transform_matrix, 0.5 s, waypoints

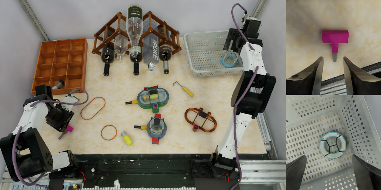R 562 -465 143, 73 -21 -65, -27 -96 0, 78. L 186 376 48, 14 -8 -99, -53 -85 -1, 34. Camera -153 -37 957, 48 4 -87, 0 -100 -4
right matrix: 0.626 -0.272 0.731 0.562 -0.177 -0.962 -0.206 -0.465 0.759 0.000 -0.651 0.143; gripper: 0.078
left matrix: 0.837 -0.529 0.140 0.186 -0.524 -0.848 -0.076 0.376 0.159 -0.010 -0.987 0.048; gripper: 0.034

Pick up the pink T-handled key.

right matrix: 0.623 -0.277 0.732 0.560 -0.182 -0.961 -0.208 -0.465 0.761 -0.004 -0.649 0.163
left matrix: 0.840 -0.528 0.123 0.183 -0.522 -0.849 -0.081 0.374 0.147 0.004 -0.989 0.023
